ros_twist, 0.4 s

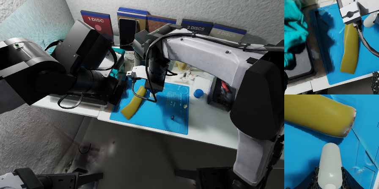R 331 -70 59, -1 -1 -100, 97 -25 -1, 25. L 280 83 173, 42 -24 -87, -50 -87 0, 94. Camera 48 -1 549, 47 -3 -88, -4 -100 2

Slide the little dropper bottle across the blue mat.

right_twist: {linear: {x: -0.002, y: -0.004, z: 0.006}, angular: {x: 0.00, y: 0.00, z: -0.02}}
right_gripper: {position: 0.020}
left_twist: {linear: {x: 0.000, y: 0.000, z: 0.000}, angular: {x: 0.00, y: 0.00, z: 0.00}}
left_gripper: {position: 0.094}
